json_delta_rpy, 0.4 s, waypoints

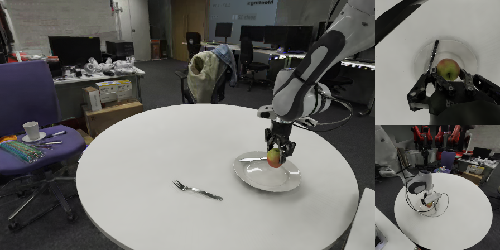R 443 -193 75, -1 -1 -100, -90 44 1, 65. Camera 179 568 566, 63 -64 -43, -72 -70 0

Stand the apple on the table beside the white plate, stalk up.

{"arm": {"position": {"x": -0.2, "y": -127.2, "z": 6.3}, "rotation": {"roll": 0.5, "pitch": -0.5, "yaw": -9.9}, "grip": 0.28}}
